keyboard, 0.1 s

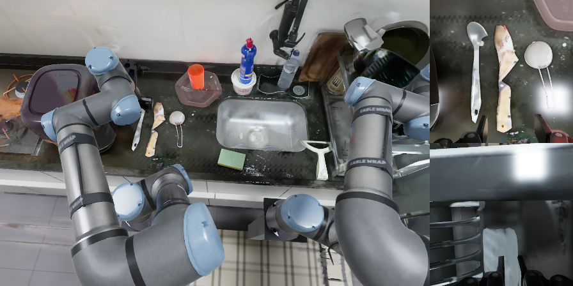R 591 761 384, 15 99 -1, -99 15 4, 16. L -279 770 477, 1 99 15, 100 0 -8, 53. Camera 1005, 0 91 41, 100 0 0

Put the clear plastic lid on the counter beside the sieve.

R> d2 x1
